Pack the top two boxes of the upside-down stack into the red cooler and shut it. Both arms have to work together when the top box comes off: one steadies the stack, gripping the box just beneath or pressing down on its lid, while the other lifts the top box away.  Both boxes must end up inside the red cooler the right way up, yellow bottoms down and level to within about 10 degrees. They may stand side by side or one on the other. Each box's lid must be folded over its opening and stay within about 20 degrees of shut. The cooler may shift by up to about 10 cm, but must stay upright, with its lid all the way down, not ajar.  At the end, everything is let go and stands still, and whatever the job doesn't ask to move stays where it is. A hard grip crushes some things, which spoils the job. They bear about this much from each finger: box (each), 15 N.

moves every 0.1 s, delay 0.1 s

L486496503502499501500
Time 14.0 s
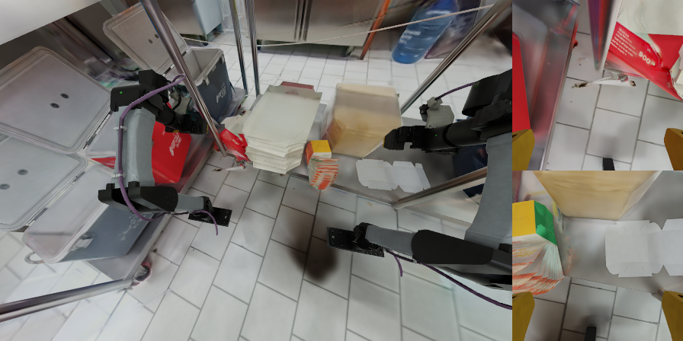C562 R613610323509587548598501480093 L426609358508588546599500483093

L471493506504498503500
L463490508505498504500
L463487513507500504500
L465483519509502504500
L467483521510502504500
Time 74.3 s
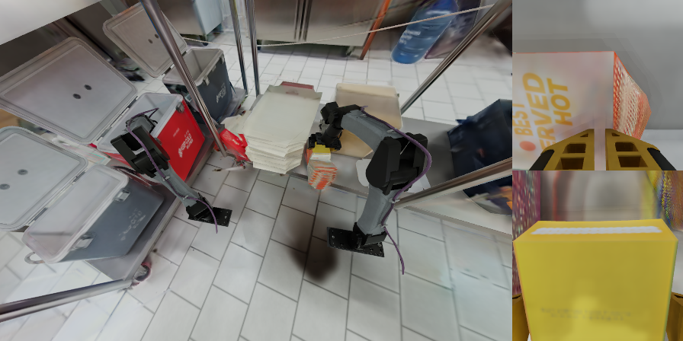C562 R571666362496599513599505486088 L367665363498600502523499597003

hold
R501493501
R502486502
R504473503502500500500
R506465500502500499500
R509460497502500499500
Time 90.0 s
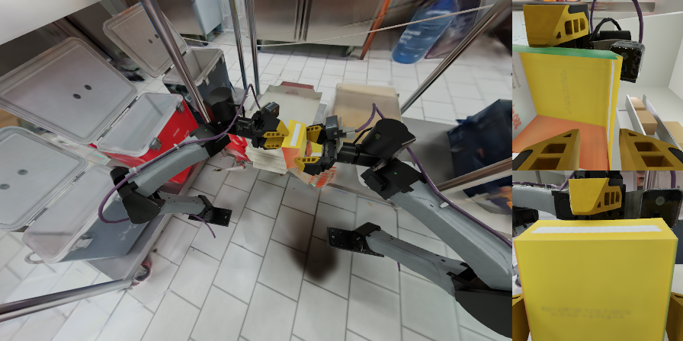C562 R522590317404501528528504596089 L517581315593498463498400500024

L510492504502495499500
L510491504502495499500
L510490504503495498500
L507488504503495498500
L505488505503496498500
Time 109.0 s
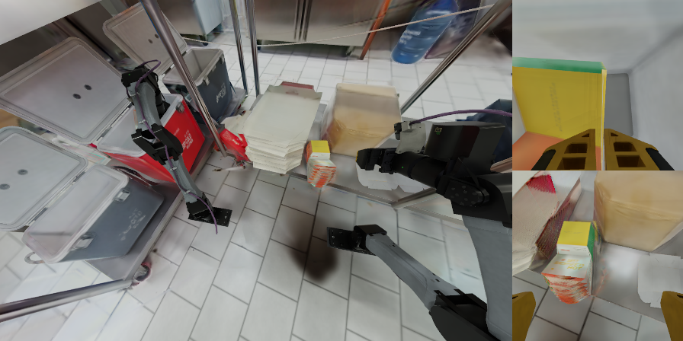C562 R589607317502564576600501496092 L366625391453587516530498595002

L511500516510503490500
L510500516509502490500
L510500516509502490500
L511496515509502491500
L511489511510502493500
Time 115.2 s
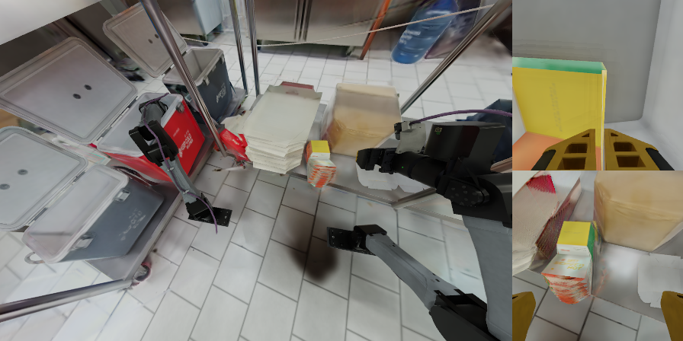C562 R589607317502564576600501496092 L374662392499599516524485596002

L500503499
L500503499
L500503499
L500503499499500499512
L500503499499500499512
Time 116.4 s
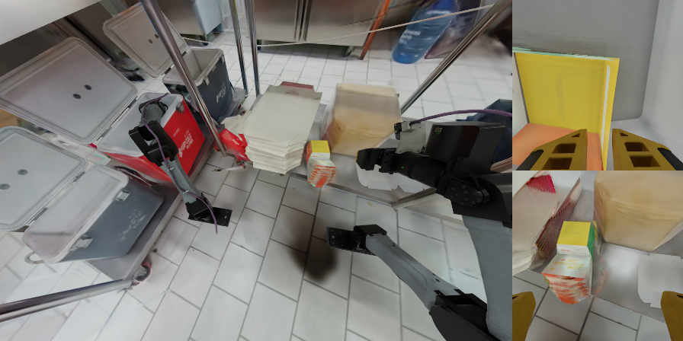C562 R589607317502564576600501496092 L374662392500599515524485596014

L492460505500499511500
L490459504499499517500
L485462501496498523500
L485466502495498526500
L483466502495497528500
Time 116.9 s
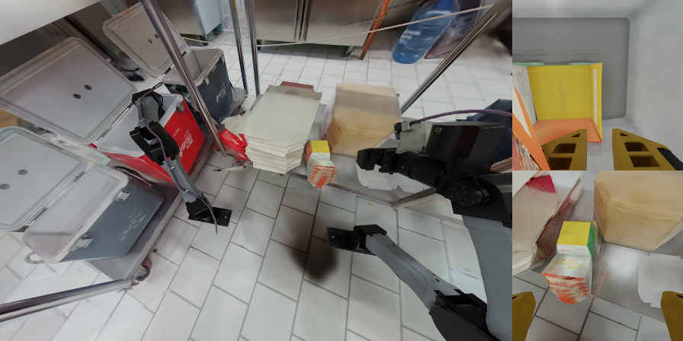C562 R589607317502564576600501496092 L370649395485597517528487595014

L485475499496496521500
L487481497497496515500
L490487496498496510500
L493490498499496508500
L494489499500497507500
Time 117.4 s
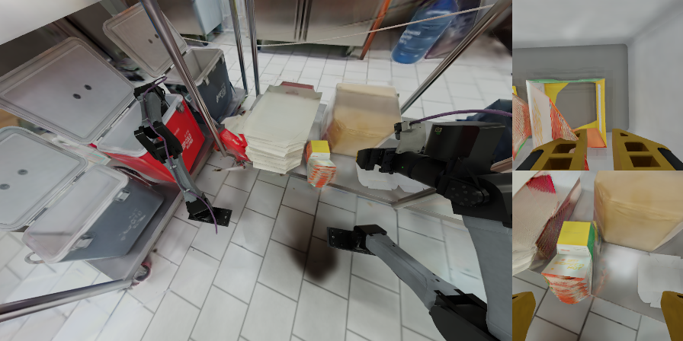C562 R589607317502564576600501496092 L367645395472595514528495596014

L495489500500497506500
L497490501501498505500
L499493501501498503500
L500497499
L500498499
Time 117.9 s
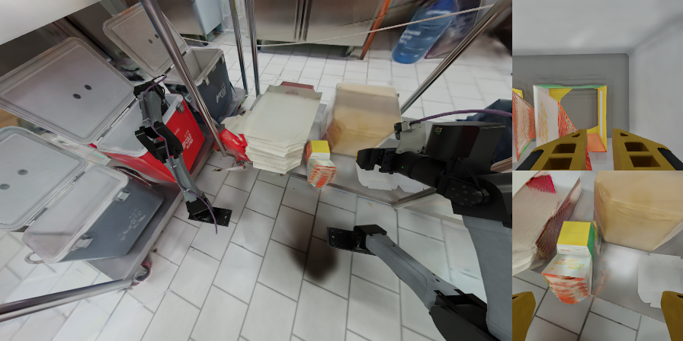C562 R589607317502564576600501496092 L366643395467593513526496596014

hold
hold
hold
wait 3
L498492489499500501523
L495485478498499502523
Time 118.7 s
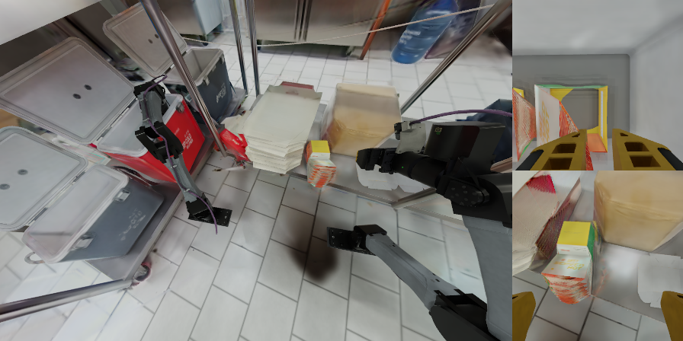C562 R589607317502564576600501496092 L366643395466593512526496597025

L494482465497499500534
L494477455497499499523
L494480463499500499512
L497488463498501495520
L502497462498502490520
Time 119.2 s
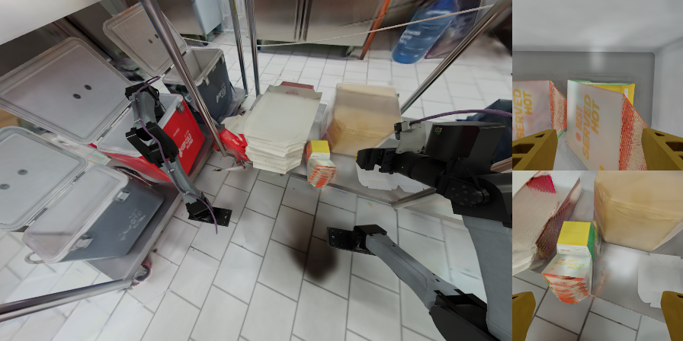C562 R589607317502564576600501496092 L364638382467594507522500597068

L504501465498503488510
L508507467499503484515
L514511471499503482515
L521521487499504481508
L524526502500504481500
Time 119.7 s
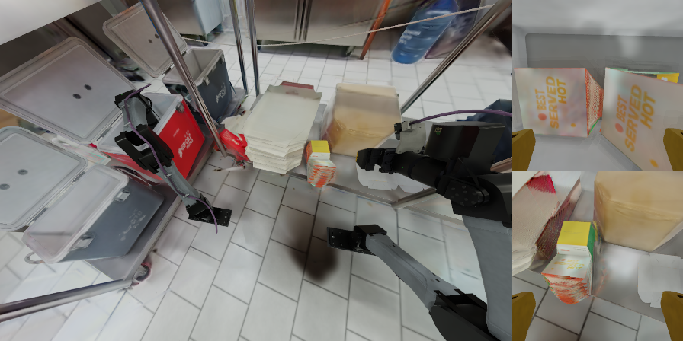C562 R589607317502564576600501496092 L364644370481598501521503598093

L522528515501503484500
L519534521499503486500
L515537524498502488500
L512531527500502492500
L508519525503501494500
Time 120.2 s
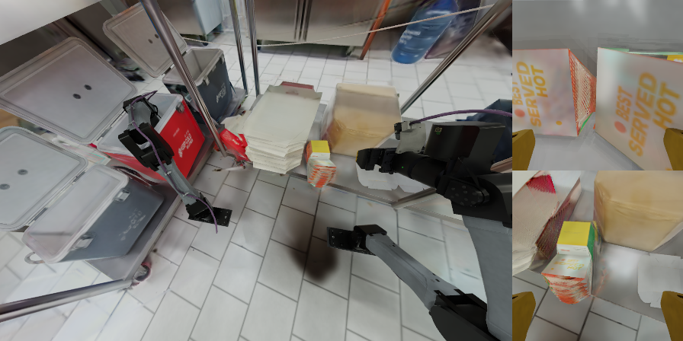C562 R589607317502564576600501496092 L369655374494600498524504597093

L505513522504500496500
L504512520504499496500
L505514518503500496500
L506515516503500496500
L506514515503500496500
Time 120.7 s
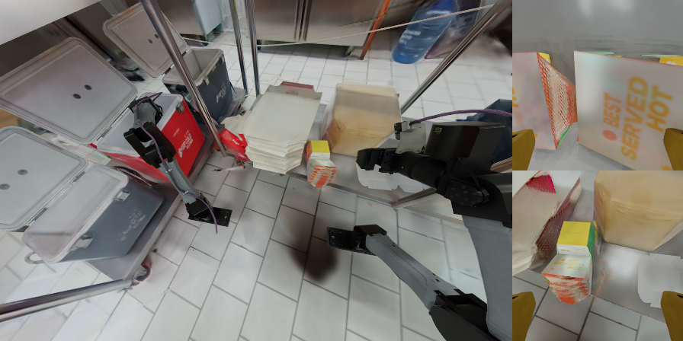C562 R589607317502564576600501496092 L369658379494600498524503597093

L505512513503500496500
L505514512503500496500
L506515511503500495500
L506515511502500495500
L507515508501500495500
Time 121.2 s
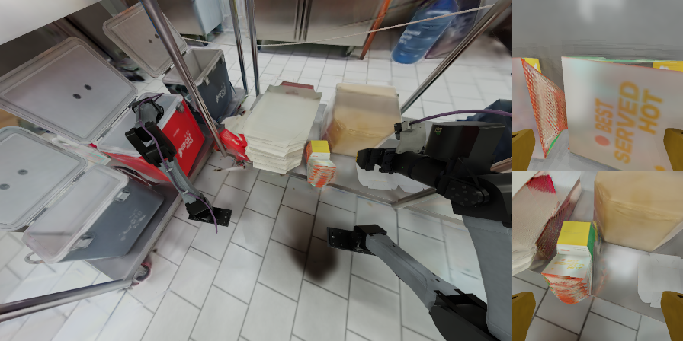C562 R589607317502564576600501496092 L368659381493600501523501597093

L508514507501501495500
L507511506501501495500
L508511506501501495500
L508511505501501495500
L508511505501501495500
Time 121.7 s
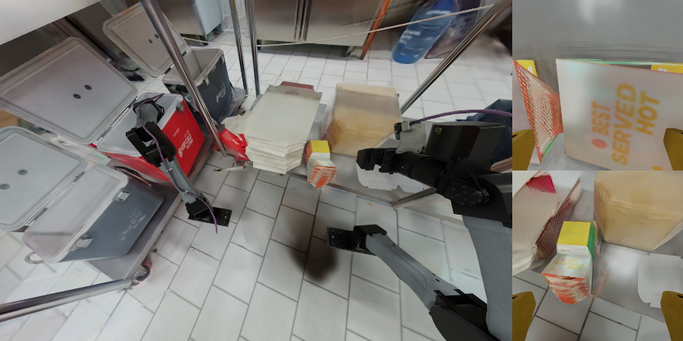C562 R589607317502564576600501496092 L369660381494600501523500597093

L507510504500500496500
L505509502499500497500
L503506500
hold
hold
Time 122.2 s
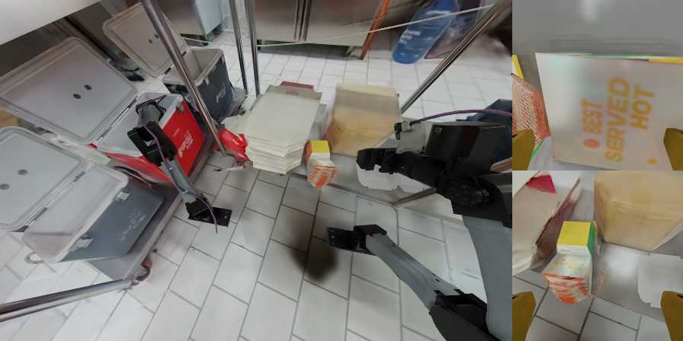C562 R589607317502564576600501496092 L370663383498600501524499597093

L499498499
L499498499
L499498499
L499498499
L499498499
L499498499
L499498499
L499498499
L499498499
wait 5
L500494500
L500489500
L500485500
L499483500
L498478499501500504500
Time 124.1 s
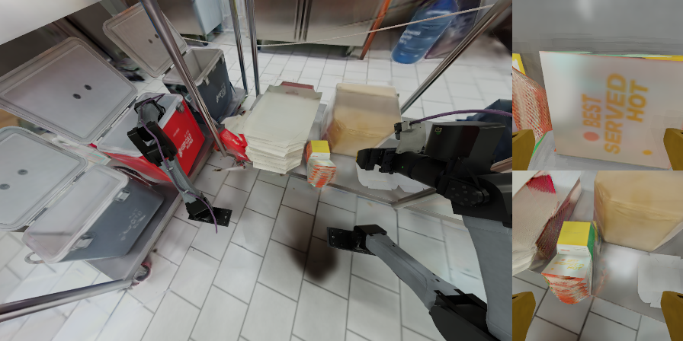C562 R589607317502564576600501496092 L370660383497600503524498597093

L496472499501500508500
L490460499502500516500
L486445500505500523500
L483434498506500528500
L480424496508500531500
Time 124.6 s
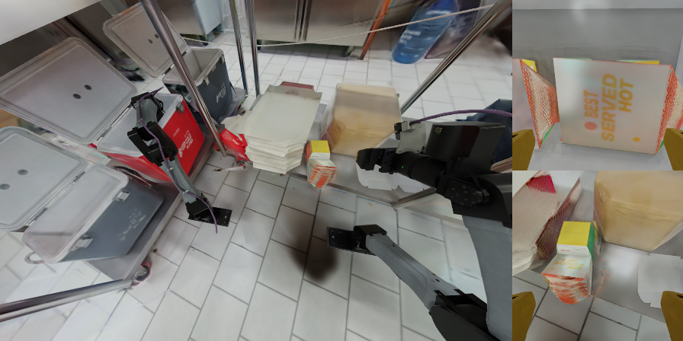C562 R589607317502564576600501496092 L368650384484599504525500597093

L480418494509499532500
L482418492508499533500
L488418484509499532500
L493416477509500532500
L497415468511501530500
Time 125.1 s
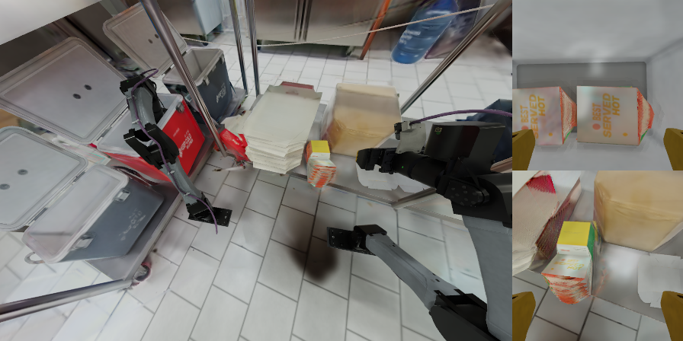C562 R589607317502564576600501496092 L366624381453587513526500597093

L498416464512502530500
L493423464513503530500
L488428465514504531500
L479438468515504531500
L472443470516504531500
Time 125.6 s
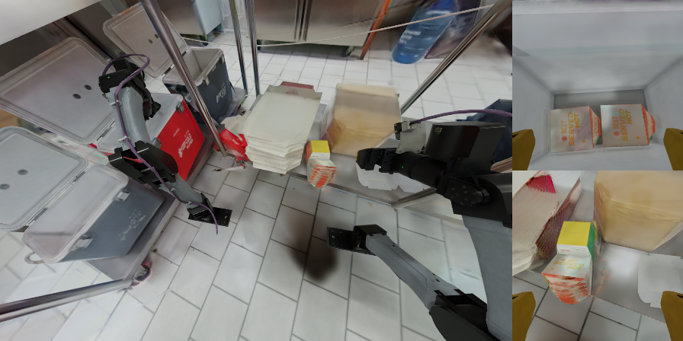C562 R589607317502564576600501496092 L368599365432568527533496594093

L465448474517504531500
L461450476518504531500
L469456487516504526500
L470456491517506525500
L469456493518509525500
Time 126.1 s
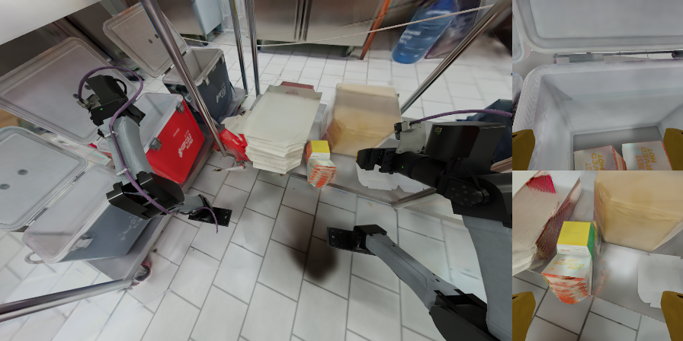C562 R589607317502564576600501496092 L357591352418545535536494593093

L470461491516508523500
L469457492516509523500
L467454497517510524500
L465457495516510523500
L475460499513509521500
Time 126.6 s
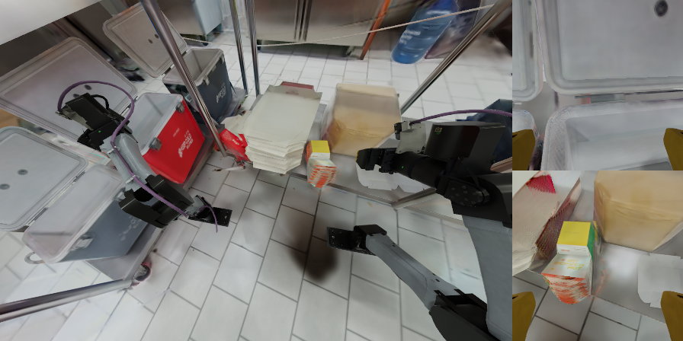C562 R589607317502564576600501496092 L341588343413527540539490591093

L481461504512510519500
L482464506510509518500
L481471505508508516500
L481477504507506514500
L486479505506506512500
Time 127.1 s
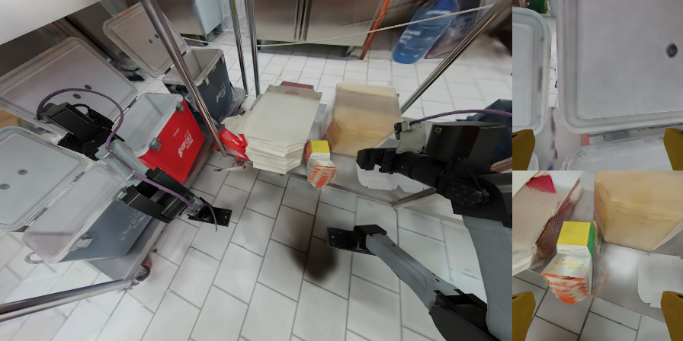C562 R589607317502564576600501496092 L333583341413515546545487588093

L489478505505505512500
L490477504505504512500
L491477503505504512500
L491477502505503512500
L491477501505503512500
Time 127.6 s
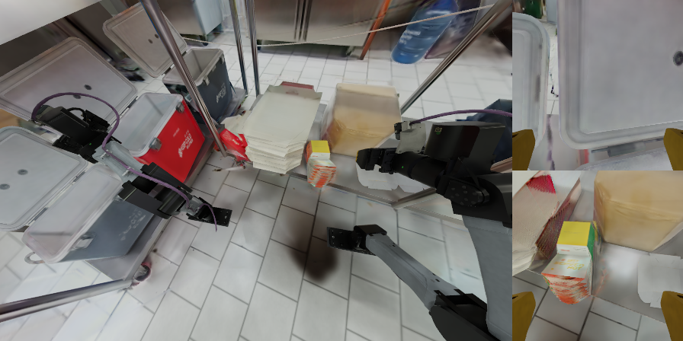C562 R589607317502564576600501496092 L329582342413511549547486587093

L493479502504503511500
L495480502503503510500
L498480503503503510500
L499479502503502510500
L499479502503502510500
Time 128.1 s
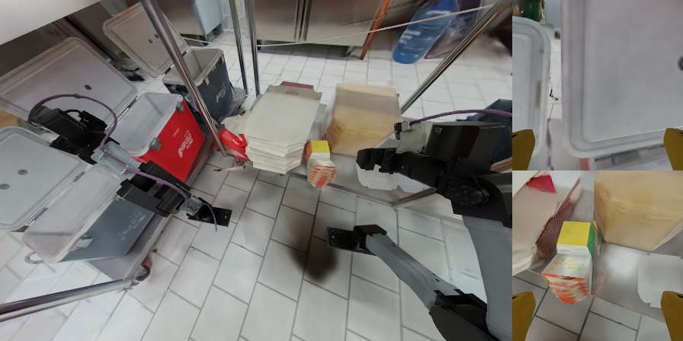C562 R589607317502564576600501496092 L327582342414510550548486587093

L499480502503502510500
L499482501503502508500
L499485501503501507500
L500490501502500505500
L500494501501500503500
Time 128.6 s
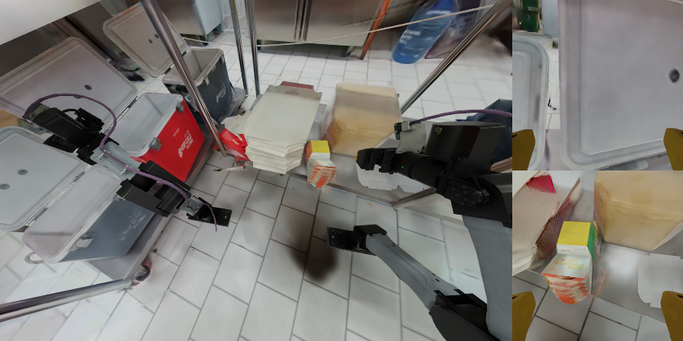C562 R589607317502564576600501496092 L327577342414502551551488585093

hold
hold
L500503501
L500503501
L500503500
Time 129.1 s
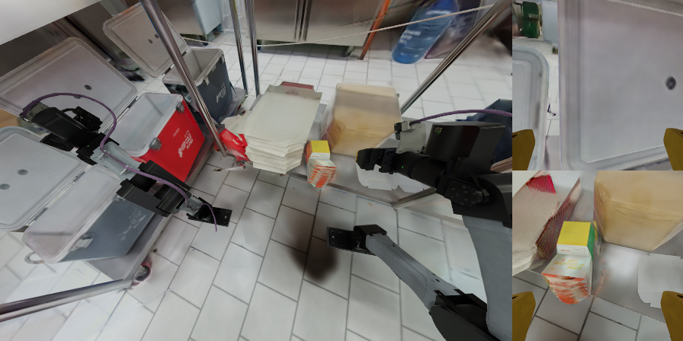C562 R589607317502564576600501496092 L327576342414500551551488585093

L500502500
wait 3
L488503505501502499500
L476505510502504498500
L467505514503507498500
L466494514505508500500
L475480511508509503500
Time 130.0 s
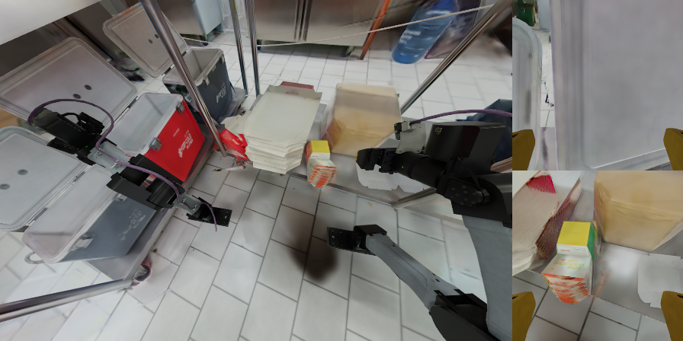C562 R589607317502564576600501496092 L317587345416509554553487584093

L482472509509510504500
L485472507510511504500
L484475507509511503500
L489479506507509502500
L496481505506506502500
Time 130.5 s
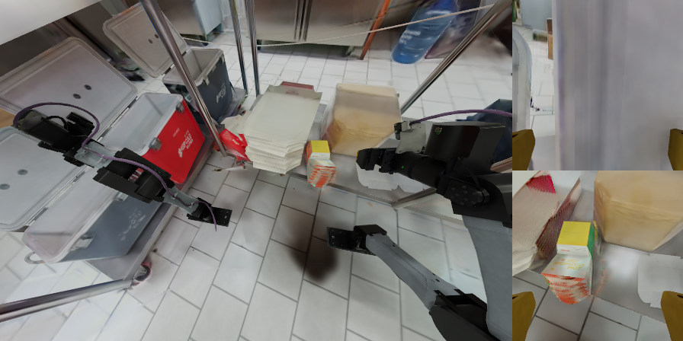C562 R589607317502564576600501496092 L309585348423506563561482577093

L499482509505507502500
L499483513505510502500
L499483517505513502500
L499485519505515501500
L500486519505516501500
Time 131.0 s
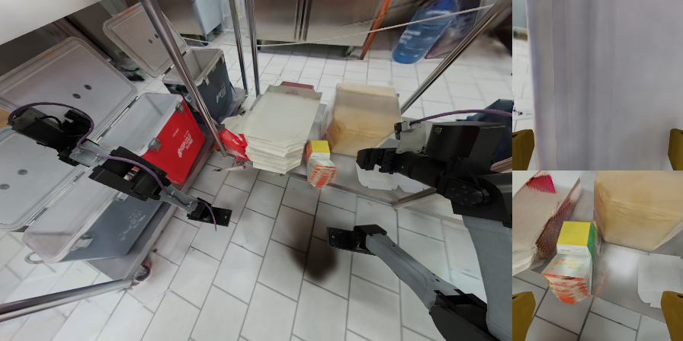C562 R589607317502564576600501496092 L308583352430504571569479569093

L501488520505516500500
L501489514504512500500
L502489510503508501500
L507483505504505506500
L511476502506505510500
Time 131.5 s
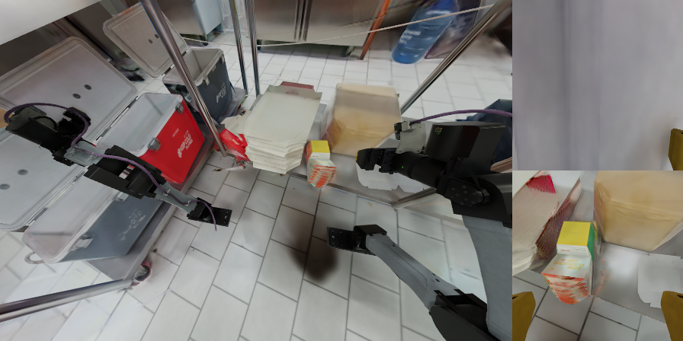C562 R589607317502564576600501496092 L308583356438503579576477561093

L518469499508505516500
L524463497509504520500
L536454493510502524500
L547444488512500528500
L545443490510501524500
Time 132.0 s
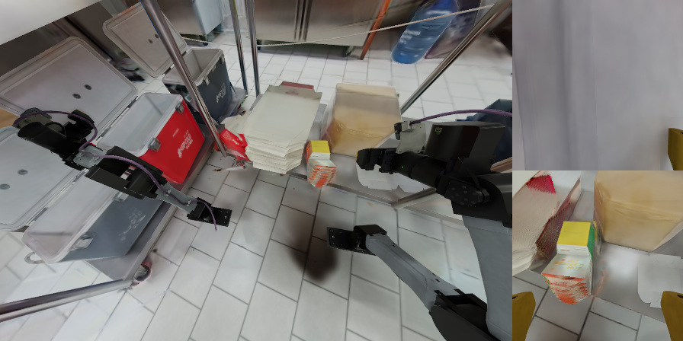C562 R589607317502564576600501496092 L310584354438491578578484561093

L544440492510501524500
L540441495509501523500
L539443494509500523500
L538445495508500521500
L537446495508500520500
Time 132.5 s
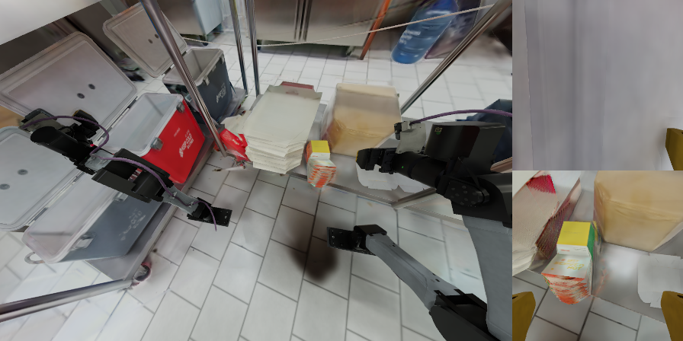C562 R589607317502564576600501496092 L317579352438481576578490562093

L535449495508501519500
L534452495507501518500
L532456495507501517500
L530460496506500515500
L528461497506501514500
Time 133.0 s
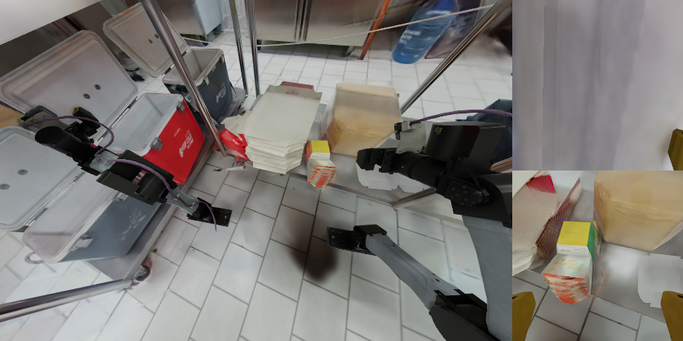C562 R589607317502564576600501496092 L321575350439474575578495562094

L526461497506501512500
L525461498506501512500
L524462498506501511500
L524461498506501511500
L524461498506501511500
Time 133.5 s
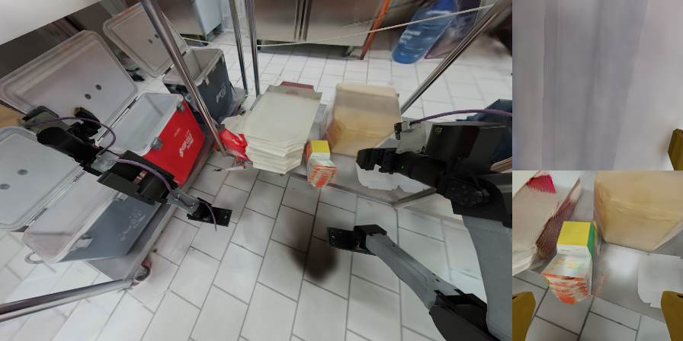C562 R589607317502564576600501496092 L322575350439473575578496562094

L523462498506501511500
L521463498505502511500
L520463498505502511500
L520463498505502511500
L519464498505502511500
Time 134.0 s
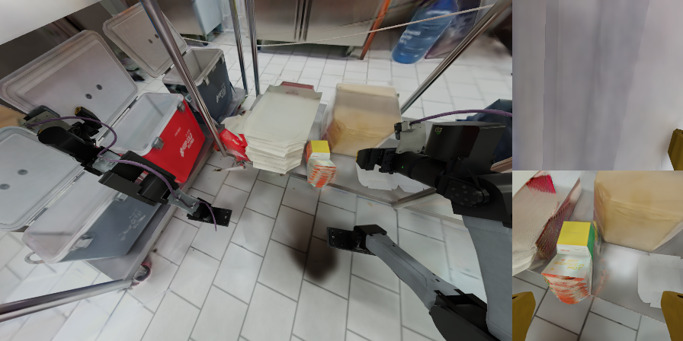C562 R589607317502564576600501496092 L323574350439473574578496563094

L517466497505502510500
L512476499504502508500
L503489501502502503500
L495501502
L492507502499501497500
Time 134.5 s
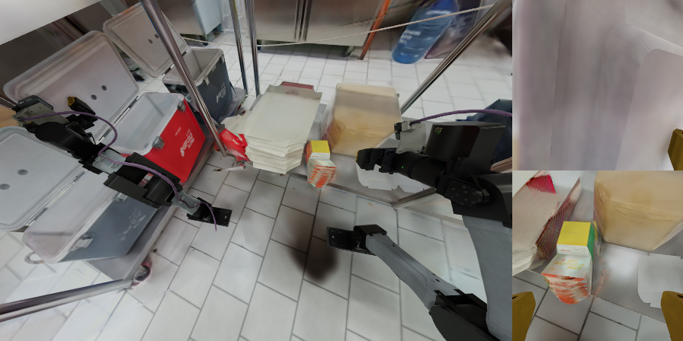C562 R589607317502564576600501496092 L330562349444460573578503562094

L490511503498500495500
L489513502498500495500
L490513502498500495500
L490513502498500495500
L491514502498500495500
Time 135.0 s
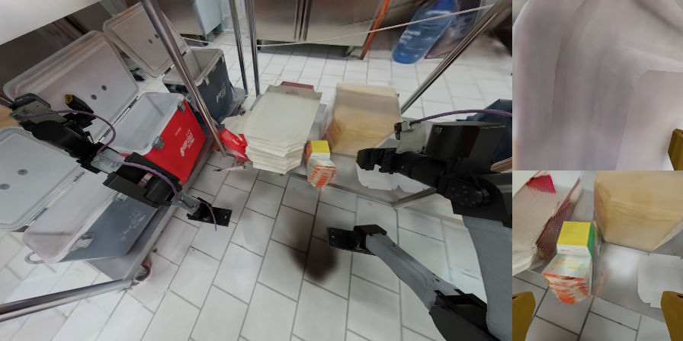C562 R589607317502564576600501496092 L330561349445460573579503561094

L492514502498499495500
L493514501498499496500
L493514501498499496500
L499520495497494495500
L505526488495490494500
L517523481493485491500
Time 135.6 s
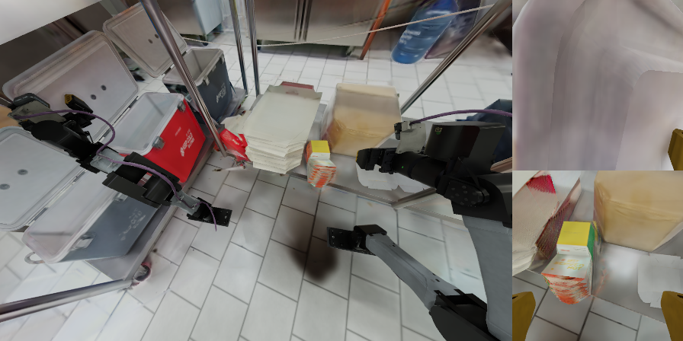C562 R589607317502564576600501496092 L331562349445460573579503562094

L526517475491480489500
L519510477493482490500
L520507473493480490500
L523505468494478490500
L521506469493479492500
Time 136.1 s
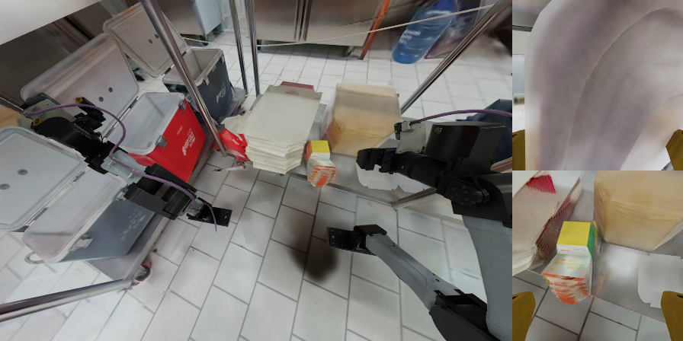C562 R589607317502564576600501496092 L342563344432472568570501571094

L524512468492481491500
L524520468490482488500
L519522472490484488500
L523525471490486488500
L525527472489487488500
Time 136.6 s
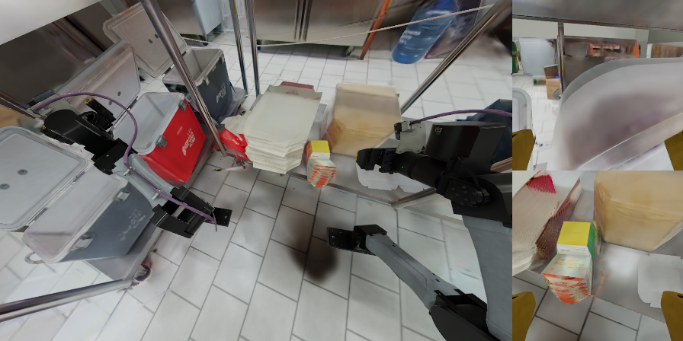C562 R589607317502564576600501496092 L355565338423485562563500577094

L522524473490489490500
L523527473491489491500
L523528474492489493500
L519524475494489495500
L517531477495490496500
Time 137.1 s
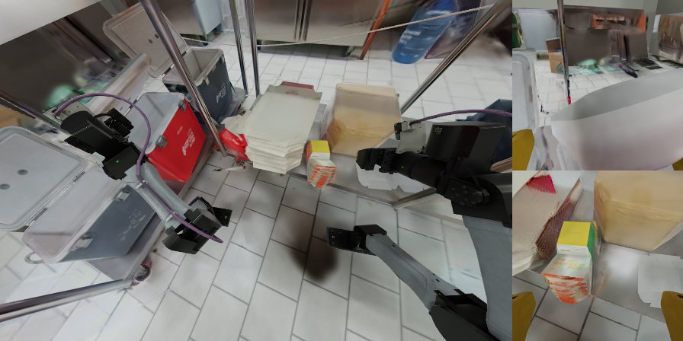C562 R589607317502564576600501496092 L367575335422502562562501578094

L514535478496490496500
L510530479497490498500
L507528480498490498500
L506525481500490499500
L505527481501490500500
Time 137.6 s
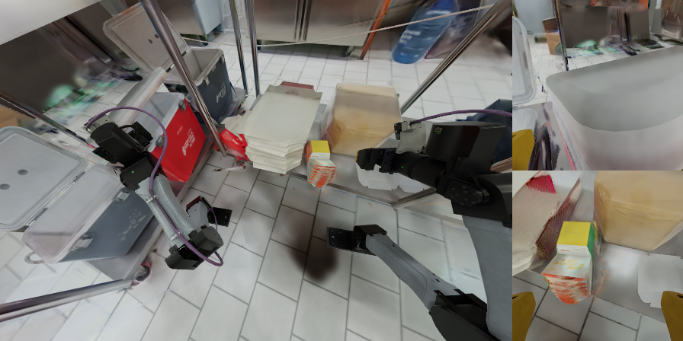C562 R589607317502564576600501496092 L374588333422513561562503578094

L504528482502490500500
L501525483504490502500
L499523483505490503500
L500511484506490504500
L501504485506491504500
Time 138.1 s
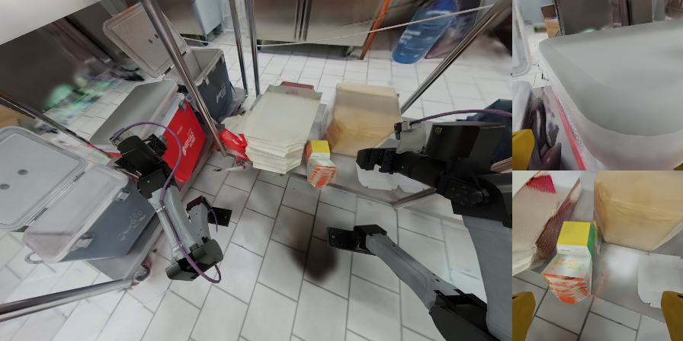C562 R589607317502564576600501496092 L378601331422515560561503579094

L503501486504491503500
L503502485503491503500
L504502485503491502500
L504502483503491502500
L506498483504491502500
